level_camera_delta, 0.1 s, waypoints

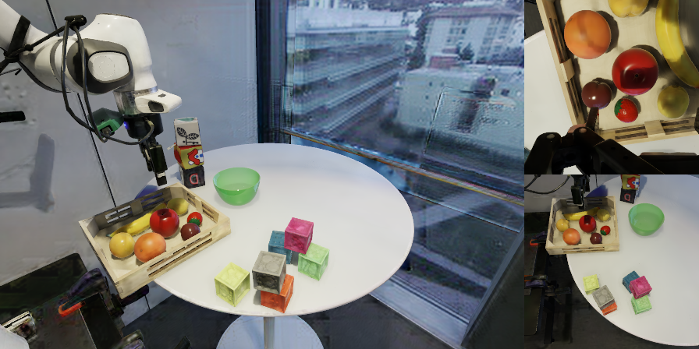R -264 327 585, 2 100 -1, -55 2 83, 88. Camera 510, -1 48 88, 100 1 0

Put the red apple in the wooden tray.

R494500498501498502500
